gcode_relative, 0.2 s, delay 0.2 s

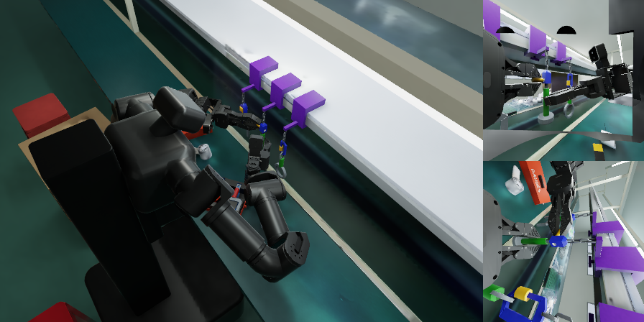R 413 9 227, 65 69 -30, 73 -69 -1, 18. L 420 53 289, 63 -78 -1, 0 1 -100, 14. Camera -234 -789 1292, 37 54 -76, 82 -57 -1

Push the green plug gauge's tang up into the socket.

T1 G91 G1 X-0.3 Y0.2 Z-0.3 A0.0 B0.0 C0.0 S0.0
T2 G91 G1 X0.9 Y6.5 Z0.2 A0.0 B0.0 C0.0 S0.0
